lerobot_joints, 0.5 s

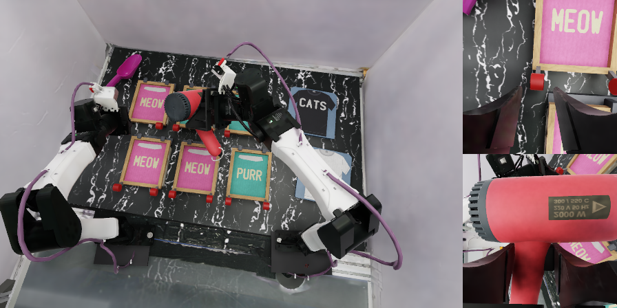R joints 34 97 86 -18 -40 37, 309 57 282, 20 91 -37, 51 -42 -75, 54. L joints 12 88 50 -5 9 9, 386 359 83, 73 0 -68, -1 -100 -1, 48. Camera 38 -43 856, 30 0 -95, 4 -100 1
{"right_j1.pos": 34.1, "right_j2.pos": 96.6, "right_j3.pos": 86.3, "right_j4.pos": -17.6, "right_j5.pos": -40.2, "right_j6.pos": 36.6, "right_grip.pos": 62, "left_j1.pos": 11.5, "left_j2.pos": 88.0, "left_j3.pos": 49.6, "left_j4.pos": -5.3, "left_j5.pos": 8.7, "left_j6.pos": 8.5, "left_grip.pos": 56}

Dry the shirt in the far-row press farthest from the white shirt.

{"right_j1.pos": 35.5, "right_j2.pos": 98.8, "right_j3.pos": 89.9, "right_j4.pos": -16.3, "right_j5.pos": -43.4, "right_j6.pos": 39.2, "right_grip.pos": 40, "left_j1.pos": 12.2, "left_j2.pos": 92.2, "left_j3.pos": 49.6, "left_j4.pos": -0.9, "left_j5.pos": 11.3, "left_j6.pos": 11.0, "left_grip.pos": 55}
